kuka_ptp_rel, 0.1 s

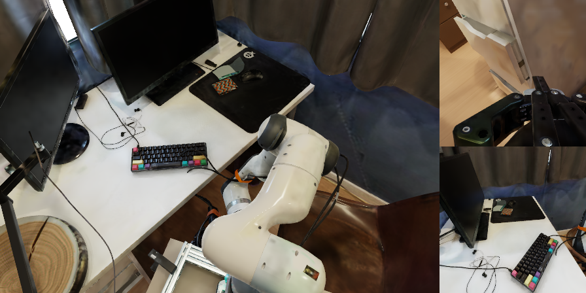R joints -6 79 18 -122 61 141 11, 276 -126 -192, 73 55 -42, 45 -84 -32, 1. Camera 0 207 1044, 22 -55 -81, -93 -36 -1

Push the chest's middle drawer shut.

PTP_REL {A1 0.09, A2 0.02, A3 -0.11, A4 0.12, A5 -0.05, A6 -0.21, A7 0.02}
GRIP(0.0)
